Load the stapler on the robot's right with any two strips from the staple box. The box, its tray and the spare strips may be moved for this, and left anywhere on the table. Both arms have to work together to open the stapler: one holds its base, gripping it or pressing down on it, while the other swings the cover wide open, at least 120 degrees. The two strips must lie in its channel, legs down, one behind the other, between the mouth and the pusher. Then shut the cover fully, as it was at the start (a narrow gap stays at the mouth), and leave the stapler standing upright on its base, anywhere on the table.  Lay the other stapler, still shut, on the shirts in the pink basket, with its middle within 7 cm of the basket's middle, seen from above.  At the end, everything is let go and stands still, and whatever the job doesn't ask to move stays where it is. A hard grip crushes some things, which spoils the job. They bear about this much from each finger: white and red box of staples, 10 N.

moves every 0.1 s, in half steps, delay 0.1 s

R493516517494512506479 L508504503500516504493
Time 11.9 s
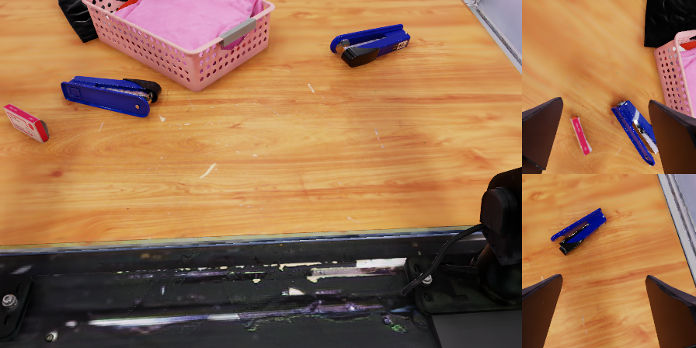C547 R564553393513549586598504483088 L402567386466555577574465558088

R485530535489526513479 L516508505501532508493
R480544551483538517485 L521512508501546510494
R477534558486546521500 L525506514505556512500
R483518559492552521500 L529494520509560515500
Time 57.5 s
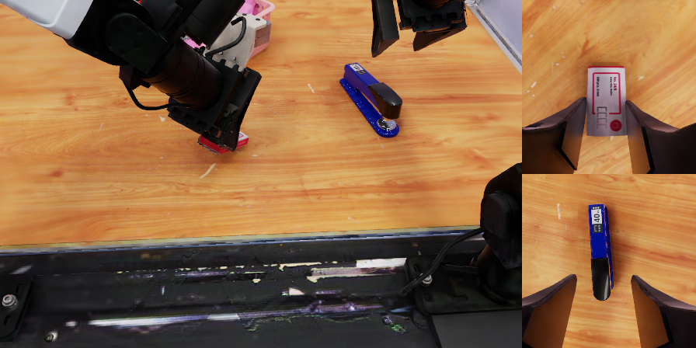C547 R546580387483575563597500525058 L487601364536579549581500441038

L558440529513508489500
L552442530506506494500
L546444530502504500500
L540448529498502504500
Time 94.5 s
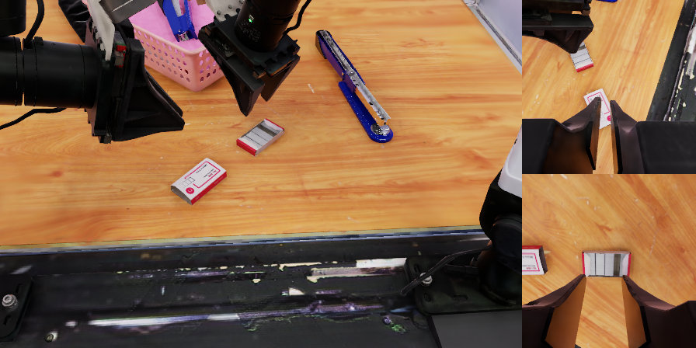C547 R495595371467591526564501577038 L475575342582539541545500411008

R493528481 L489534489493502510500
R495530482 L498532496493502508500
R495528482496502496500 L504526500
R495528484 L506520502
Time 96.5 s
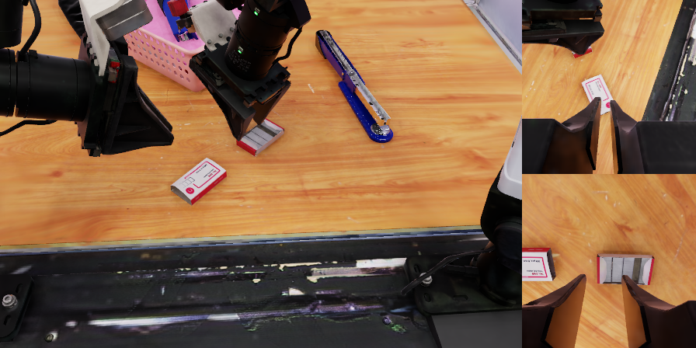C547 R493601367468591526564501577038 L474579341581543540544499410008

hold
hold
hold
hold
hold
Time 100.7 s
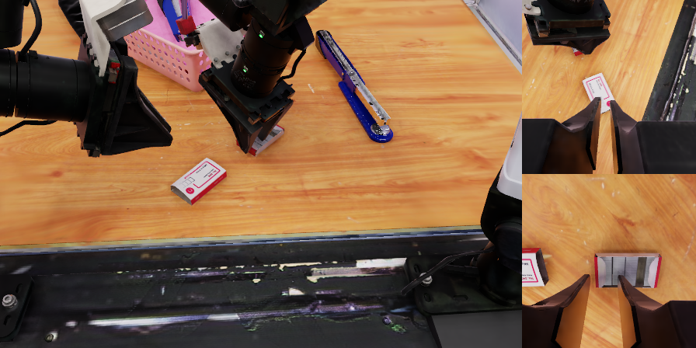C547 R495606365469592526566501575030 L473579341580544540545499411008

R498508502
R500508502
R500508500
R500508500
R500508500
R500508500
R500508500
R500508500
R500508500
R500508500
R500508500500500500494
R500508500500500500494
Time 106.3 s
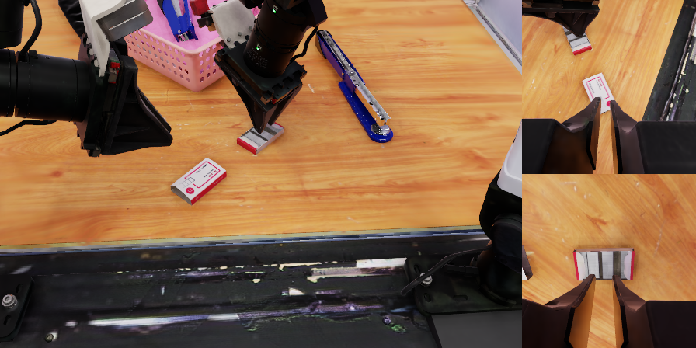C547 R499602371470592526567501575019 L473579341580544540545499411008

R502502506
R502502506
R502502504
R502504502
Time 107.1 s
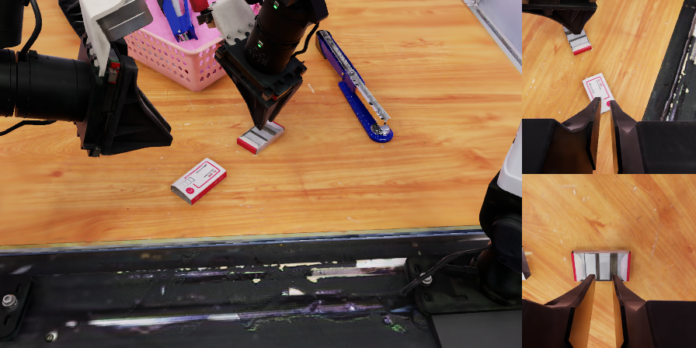C547 R499602372469591526565500576019 L473579341580544540545499411008

R502506498
R502506498
R502504498
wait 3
R502502500
R504502502
R504510502
R502516500
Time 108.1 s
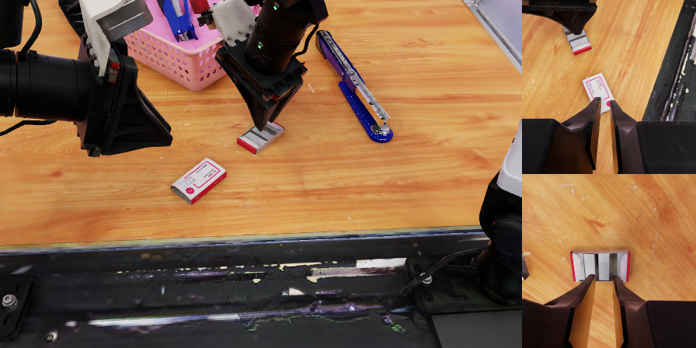C547 R499602372469592526565500576019 L473579341580544540545499411008

R500522498
R500524498
R502526496
R504524494
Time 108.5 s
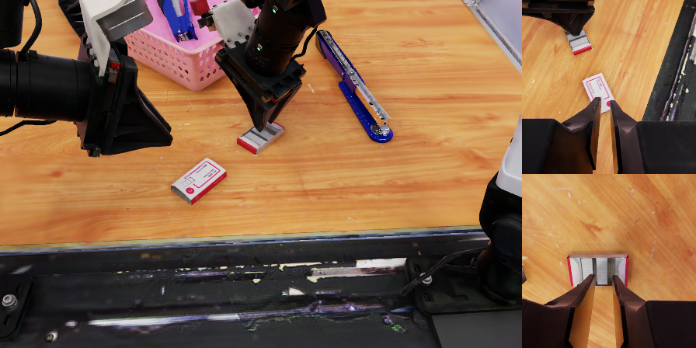C547 R499604373469591526566500576019 L473579341580544540545499411008

R505526492
R505526492
R505524492
R507520490
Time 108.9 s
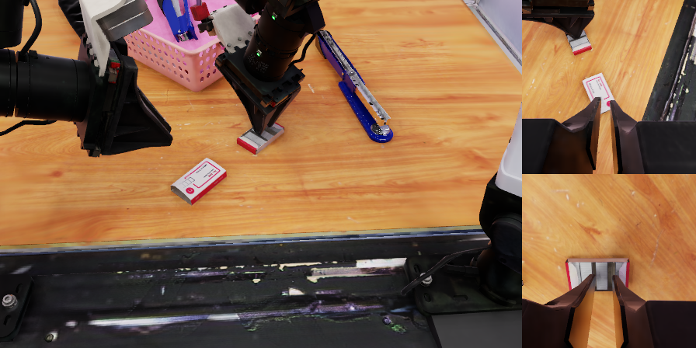C547 R499606373469591526566500576019 L473579341580544540545499411008

R507514492
R507512492
R507512490
R507512490
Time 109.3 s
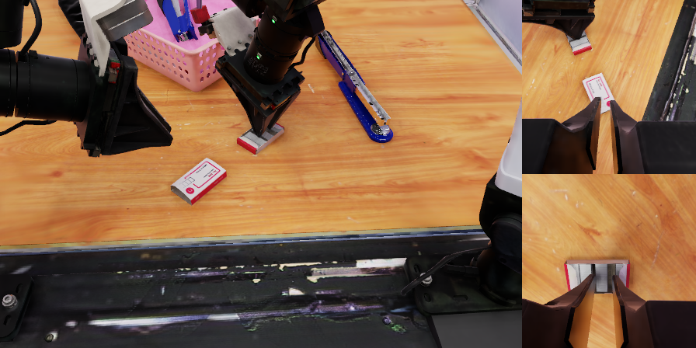C547 R499606373469591526566500576019 L473579341580544540545499411008

R507512490
R507510490
R507510490
R507510492
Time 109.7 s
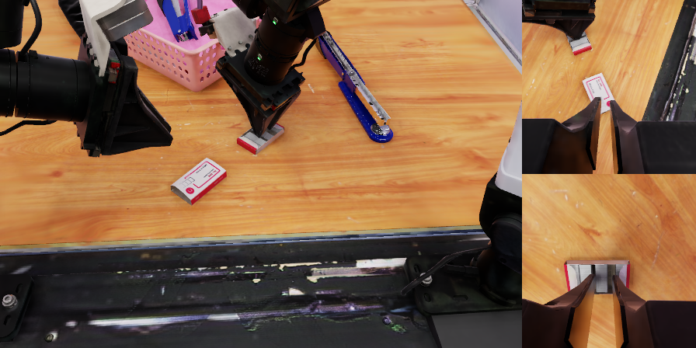C547 R499607373468591527565500576019 L473579341580544540545499411008

R507510492
R507510492
R507510490
R507498492
R507488492
R507476490
R507466490
R507466492
R505468492
R500468498
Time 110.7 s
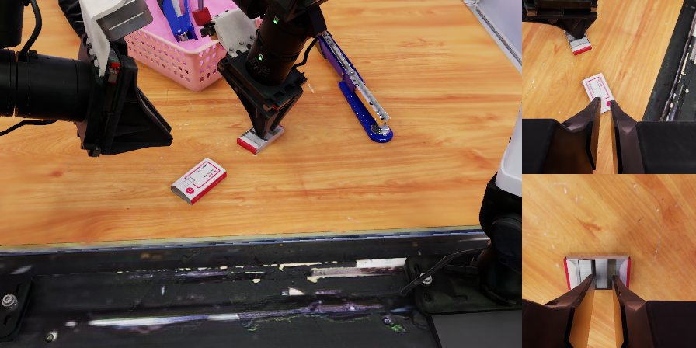C547 R500606372470592525565500576019 L473579341580544540545499411008

R496466502
R496466504
R494466504
R494468506504500504500
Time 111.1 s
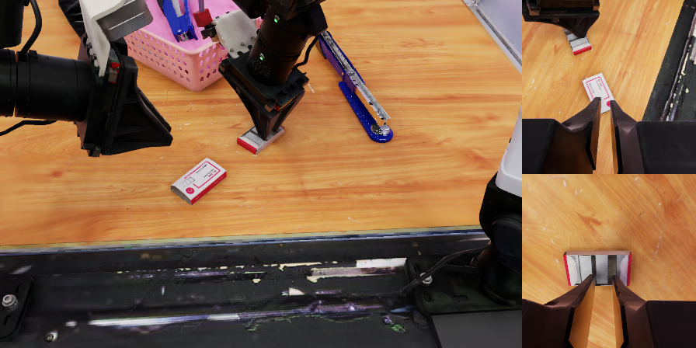C547 R501605371471593524565501576019 L473579341580544540545499411008

R494476506506500504500
R496490502
hold
R500506500
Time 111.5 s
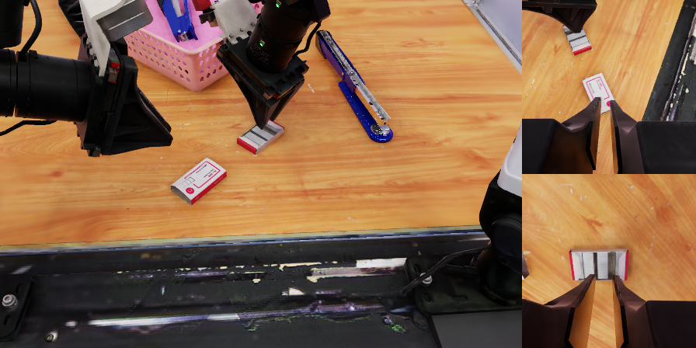C547 R500602372469591526565500576019 L473579341580544540545499411008

R502506500
R502506500
R502506500
R500506500
R500506500
R500506500
R500506500
R500506500
R496506496
R494506494498498500500
R494514494
R496522494
R496526494
R499532492
R501534492
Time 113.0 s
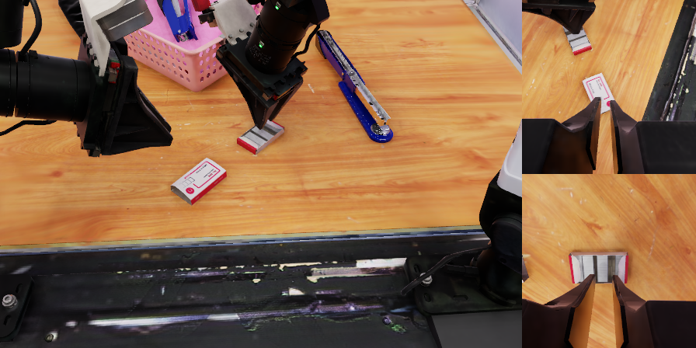C547 R499602372468591527565500576019 L473579341580544540545499411008

R499530492
R499528492
R498528494
R498524494
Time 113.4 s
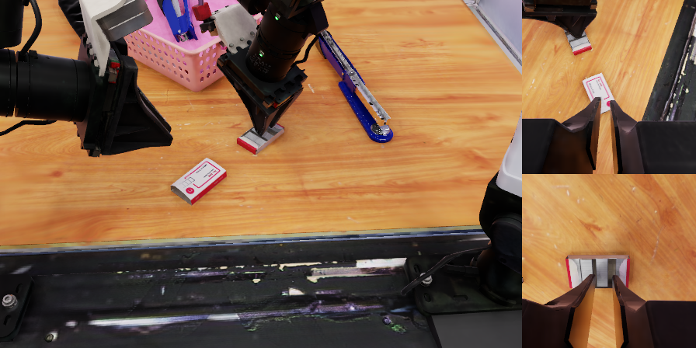C547 R499605372468591527565500576019 L473579341580544540545499411008

R499520492
R499514492
R501512492
R501512490
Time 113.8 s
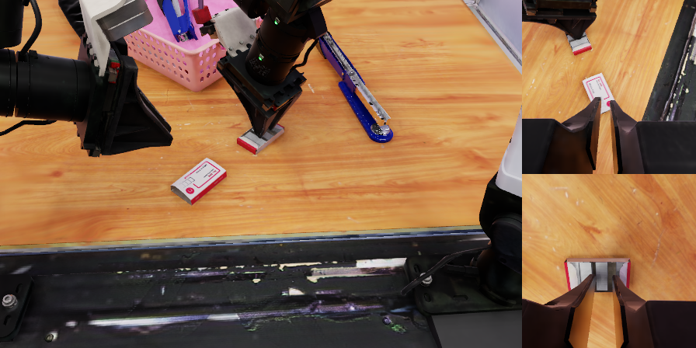C547 R499606373468591527565500576019 L473579341580544540545499411008

R501514490
R501512490
R501512490
R503512492
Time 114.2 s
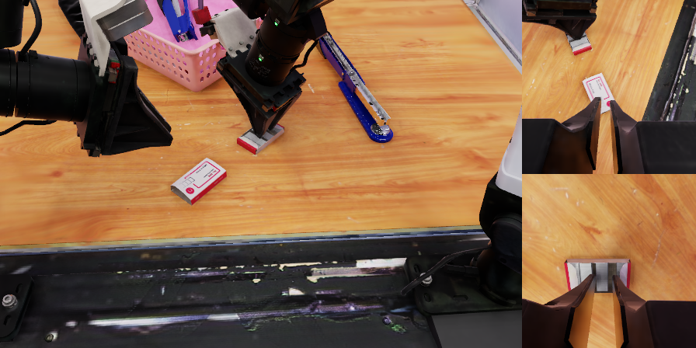C547 R499606373468591527565500576019 L473579341580544540545499411008

R503510492
R503510492
R503510492
R503510492
R503510492
R503510492
R503510492
R503510492
R503498492
R503486492
R503476492
R503464492
R503466492
R502466494
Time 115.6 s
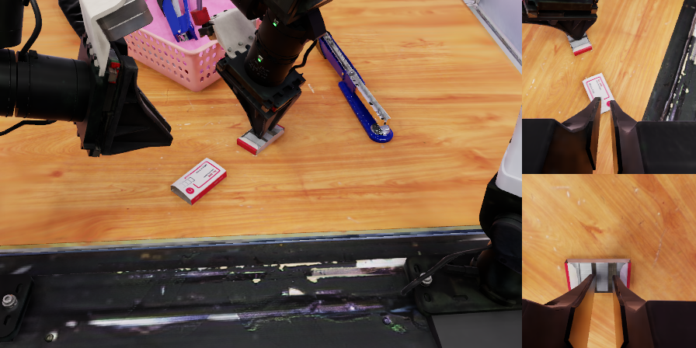C547 R499606372469591527565500576019 L474579341580544540545499411008

R500468500
R500466504
R498466506
R498466506
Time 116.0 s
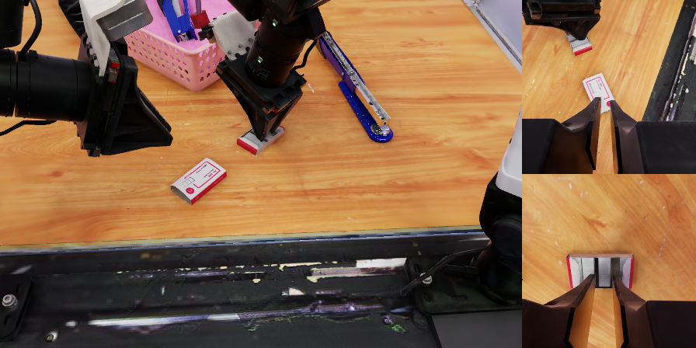C547 R500606371470592525565500576019 L474579341580544540545499411008

R495468508
R493470511506500506500
R493474511506502506500
R495484510506502504500
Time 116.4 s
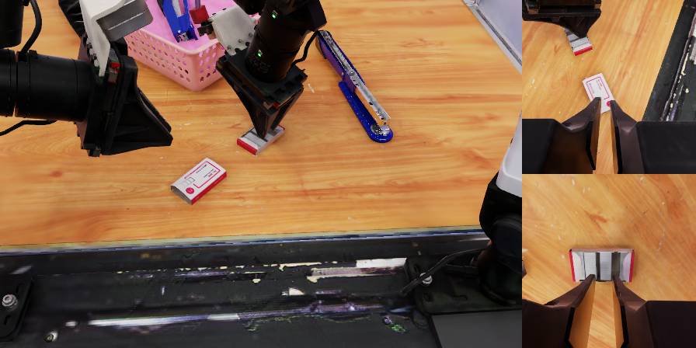C547 R500604370471592524564500576019 L474579341580544540545499411008

R497494508
R500502506
R500504504
R500504504
R500504504
R500502504
R500504502
R498502502
hold
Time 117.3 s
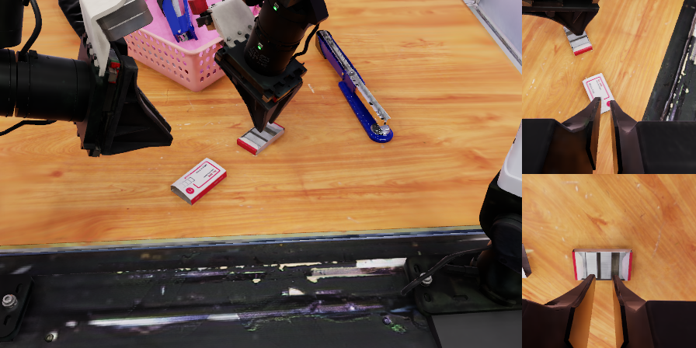C547 R499602371469592526564500576019 L474579341580544540545499411008

hold
hold
hold
R506504504
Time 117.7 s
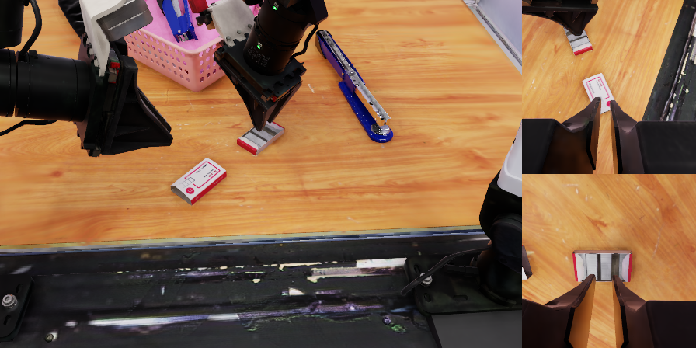C547 R499602371468591526565501576019 L474579341580544540545499411008

R509504509498502498500
R510504507
R508504505
R506504502
R504504502
R504504502
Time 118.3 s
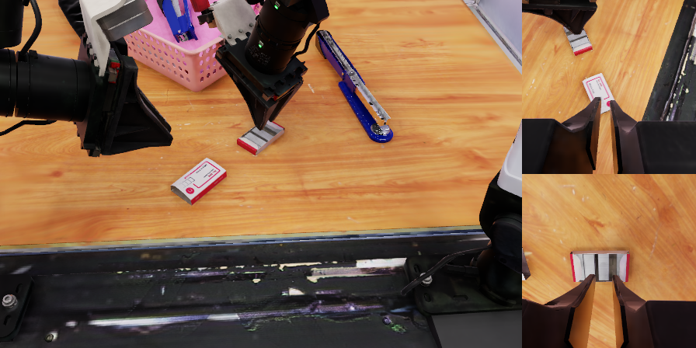C547 R499602372469591526565501576019 L474579341580544540545499411008

R504504500
R504504500
R502504498
hold
hold
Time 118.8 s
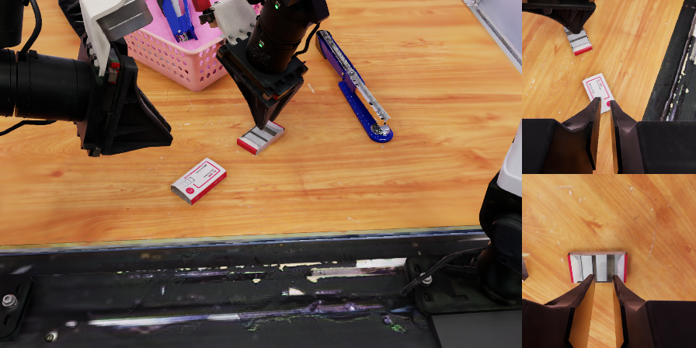C547 R499602372469591526566501575019 L474579341580544540545499411008

hold
hold
hold
hold
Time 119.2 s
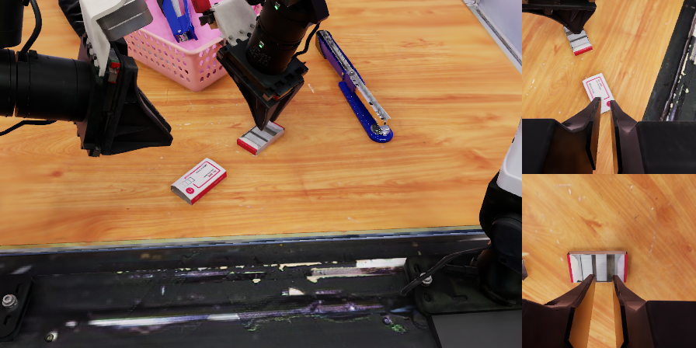C547 R500602372470592526566500575019 L474579341580544540545499411008

hold
R496498496
R493500491500498502500
R493498491
R492498493
R494498496
R494498496
R494500496
R494498496
R494500496
R494498496
R496500496
R496500498
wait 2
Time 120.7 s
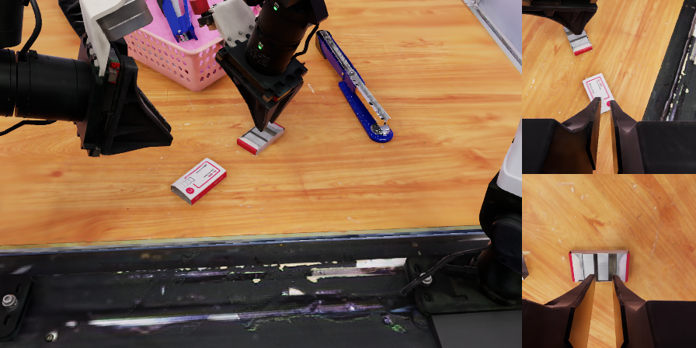C547 R500602372470592526565500576019 L474579341580544540545499411008

hold
R498508500
R500516500
R500520498
R504528496
R504530494
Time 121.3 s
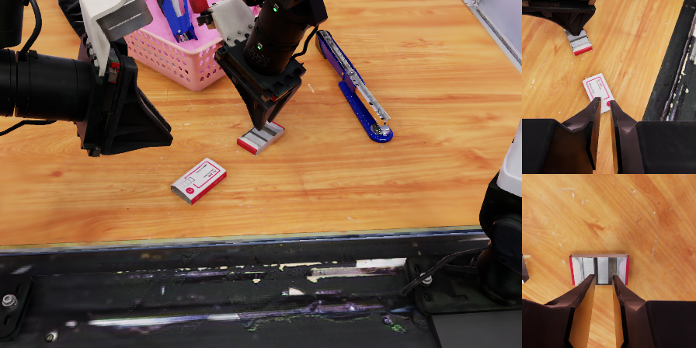C547 R499603372468591527565500576019 L474579341580544540545499411008

R504530494
R504532494
R506532494
R506528494
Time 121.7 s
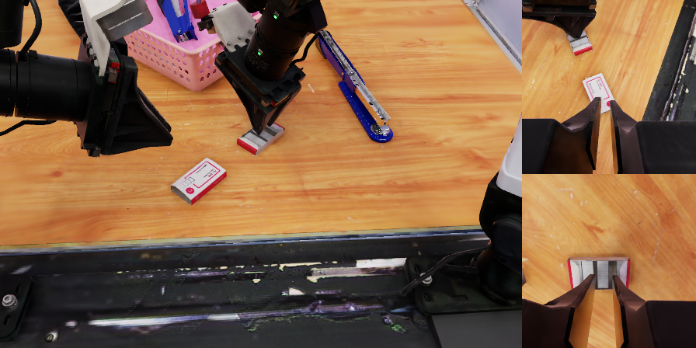C547 R499605372468591527565500576019 L474579341580544540545499411008

R507524492
R506520494
R507518492
R507518492
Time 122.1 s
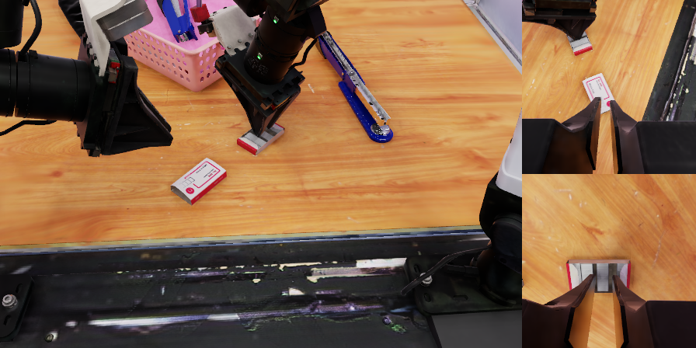C547 R498606372468591527565500576019 L474579341580544540545499411008

R507518492
R507516492
R504512494
R504512494
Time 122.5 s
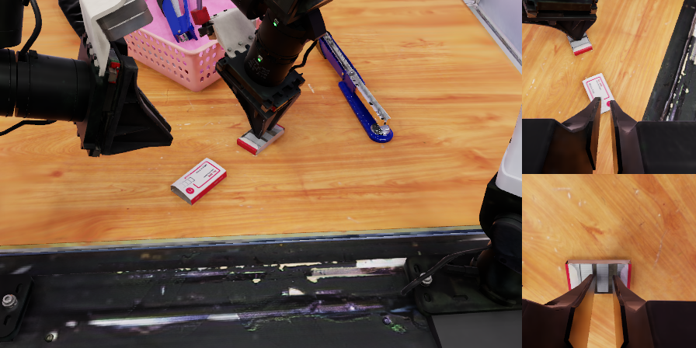C547 R499607372468591527565500576019 L474579341580544540545499411008

R504510494
R504510494
R504510494
R504510494
R504510494
R504510494
R504510494
R504510494
R504498494
R504486494
R504476494
R504464494
R504464494
R504466496
R500466500
R498466502
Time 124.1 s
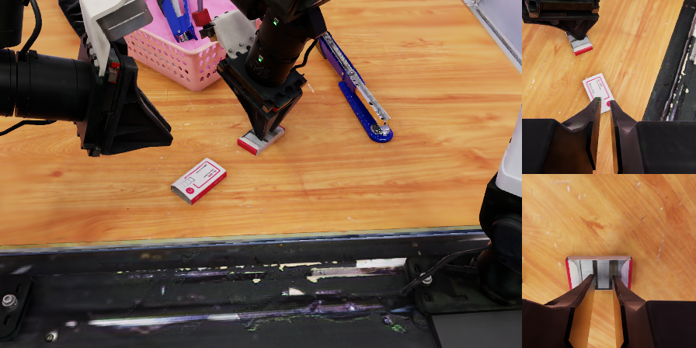C547 R500606371470592525565501576019 L474579341580544540545499411008

R498466504
R498466506
R495466508
R491468511508498505500
